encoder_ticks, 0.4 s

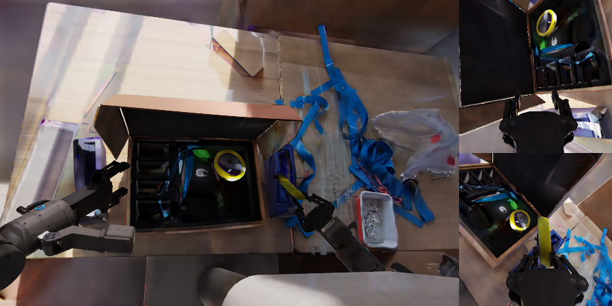R joints -51 44 -21 -122 -15 2 -13, 229 -128 201, 77 43 -46, 63 -64 44, 19. L joints 65 54 -22 -114 31 -27 -12, 259 280 215, 58 -56 -60, -69 7 -72, 58. Camera 121 195 856, 31 -21 -93, -1 -98 22
1462,2550,1811,660,1875,2069,1904,19,2791,2664,1797,752,2396,1740,1914,58

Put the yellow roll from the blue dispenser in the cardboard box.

1662,2573,1704,782,1617,1949,1999,0,2859,2636,1686,863,2163,1695,1834,69
